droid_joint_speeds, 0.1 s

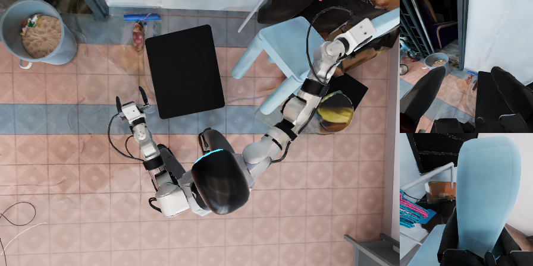R joints -63 -83 4 58 54 38 -43, 216 -598 1022, 5 -97 -24, -98 -9 18, 29. L joints -16 3 3 -1 -6 21 -3, 362 150 771, 95 -7 -31, -6 -100 6, 82. Camera 214 33 1801, -8 -6 -99, -41 -91 9

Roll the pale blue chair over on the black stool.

[-0.55, -0.02, 0.00, -0.65, 0.06, 0.77, -0.47, 0.78, -0.19, 0.02, -0.02, -0.40, -0.15, 0.41, -0.13, 0.01]
